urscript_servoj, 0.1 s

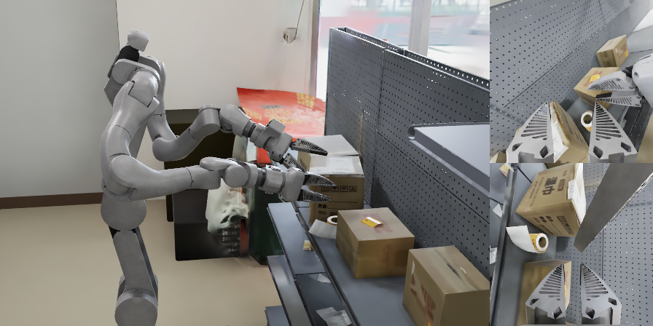R joints -108 -60 10 -134 -37 -23 13, 436 -287 191, 94 17 -30, 30 6 95, 39. L joints 65 -16 54 -117 69 66 -35, 420 -196 245, 83 -38 -41, -56 -66 -51, 105. Base. Camera -46 -1848 875, 13 93 -34, 99 -14 0
servoj([-1.8867, -1.0426, 0.1707, -2.3419, -0.6522, -0.3947, 0.2247]) # right
rq_move(171) # right
servoj([1.1308, -0.2845, 0.9357, -2.0402, 1.2129, 1.1566, -0.6186]) # left
rq_move(32) # left
set_base([0.000, 0.000, 0.0000])

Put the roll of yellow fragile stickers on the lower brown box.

servoj([-1.9100, -1.0416, 0.2164, -2.3288, -0.6350, -0.3633, 0.2243]) # right
rq_move(170) # right
servoj([1.1848, -0.4293, 0.8828, -1.9094, 0.9710, 1.1871, -0.3089]) # left
rq_move(29) # left
set_base([0.000, 0.000, 0.0002])
